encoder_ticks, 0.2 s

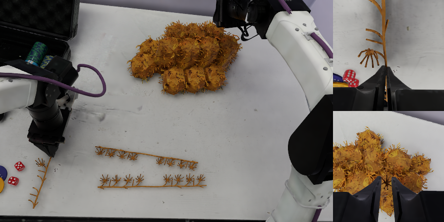R joints 6 116 107 -28 -4 -4, 557 -231 212, 79 16 -60, 21 -98 2, 17. L joints -25 108 68 -52 -1 -16, 259 182 25, -2 2 -100, -15 -99 -2, 3. Camera 3 1 717, 47 -14 -87, -5 -99 13
2118,3367,3261,1735,2008,1998,17,1769,3272,2822,1454,2040,1871,3

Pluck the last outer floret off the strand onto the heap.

2089,3488,3432,1651,1941,1951,1,1768,3275,2800,1487,2050,1872,0
